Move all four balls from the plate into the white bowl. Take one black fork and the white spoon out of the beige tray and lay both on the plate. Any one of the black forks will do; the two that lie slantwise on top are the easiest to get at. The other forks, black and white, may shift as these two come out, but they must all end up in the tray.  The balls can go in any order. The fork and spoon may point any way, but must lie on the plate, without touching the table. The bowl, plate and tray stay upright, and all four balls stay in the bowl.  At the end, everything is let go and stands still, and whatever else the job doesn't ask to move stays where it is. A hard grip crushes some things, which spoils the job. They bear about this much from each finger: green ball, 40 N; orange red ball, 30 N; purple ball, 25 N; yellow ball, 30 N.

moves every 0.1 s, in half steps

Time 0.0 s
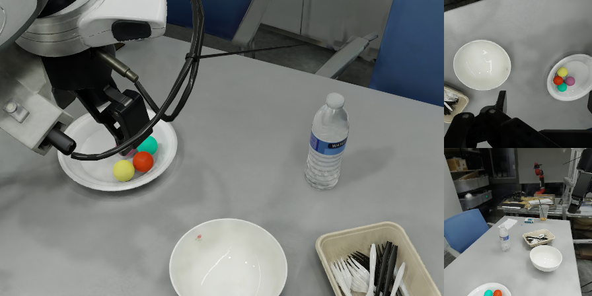C545 R469612368500597525422484561089e397535256

R499516508498504500464
R497532516498508500464
R495568537496520502466
R494596555494528502477
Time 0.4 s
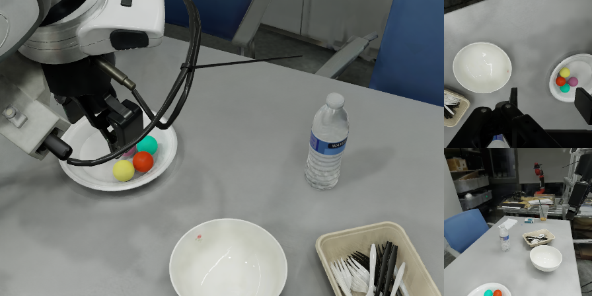C545 R468617370501597524425485565061e398534259

R492628575490538505487
R491648589491542507500
R490654603489546509500
R491656615489548509500
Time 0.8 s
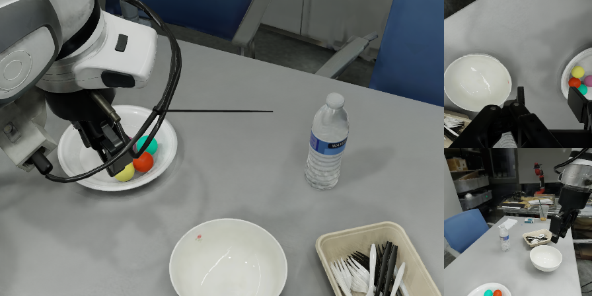C545 R465637381503598519440487579053e406529274

R492646629489550509500
R493636643489550509500
R494622657489548509500
R495614667489548509500
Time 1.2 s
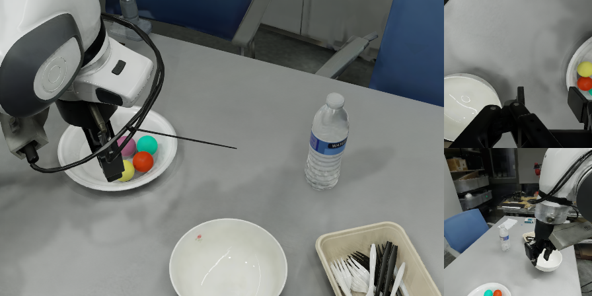C545 R462656398504599512460491591053e420530298

R494604679491550509500
R493596687491550509500
R485586692489550509500
R485578692487550509500
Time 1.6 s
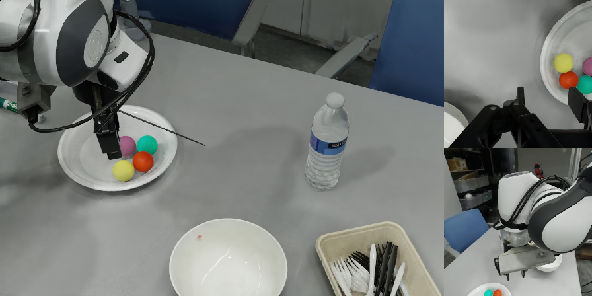C545 R459669423502600507484493598053e434540321

R488578683485548507500
R492580675484546505500
R499584641488532503500
R504588608492520501500
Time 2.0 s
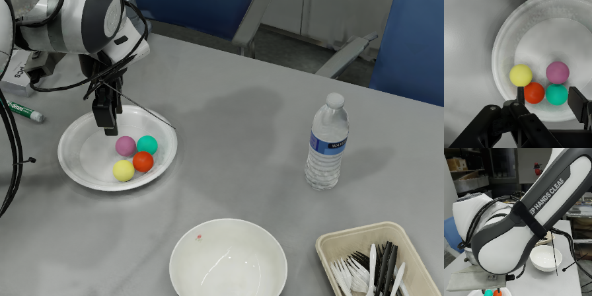C545 R455680445499600502503498600053e439556340

R509574567494510498500
R513554539496506496500
R514526523496504496500
R511506515498504496500
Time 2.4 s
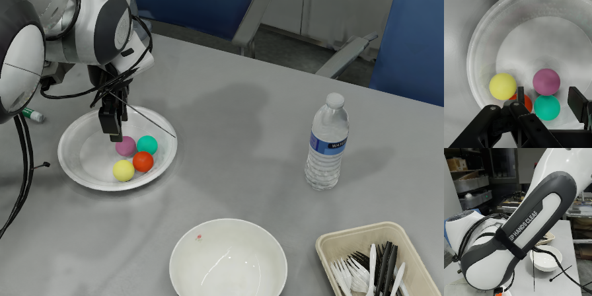C545 R456689450498600501506499600053e440565347

R509494509
R506492506
R506494504496502496500
R504496502496502496500
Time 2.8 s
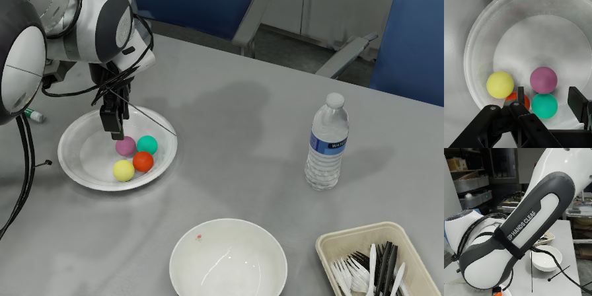C545 R456689451498600501506499600053e440565347

R504498502
R502500504
hold
hold
